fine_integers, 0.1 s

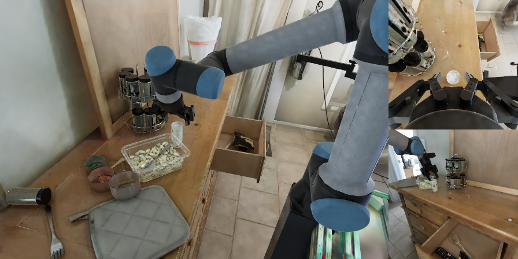R 504 32 397, 9 -49 -87, -98 -17 0, 68. Camera 188 651 799, 32 -79 -53, -92 -40 4
50427,3217,39689,21100,-17711,5616,6801

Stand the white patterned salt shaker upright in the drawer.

50371,3129,37994,21086,-17714,5655,6151
